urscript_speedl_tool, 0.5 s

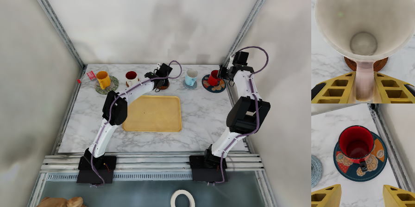R 436 660 589, 19 78 60, 96 -1 -28, 45. L 42 732 610, 10 73 68, 99 -1 -14, 14. Camera 852, 1 86 50, 100 -1 0

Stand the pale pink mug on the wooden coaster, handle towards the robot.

speedl(in_tool([0.000, 0.000, 0.000, 0.00, 0.00, 0.00]), a=5) # right
rq_move(128) # right
speedl(in_tool([-0.049, -0.004, 0.049, -0.01, -0.02, 0.01]), a=5) # left
rq_move(253) # left
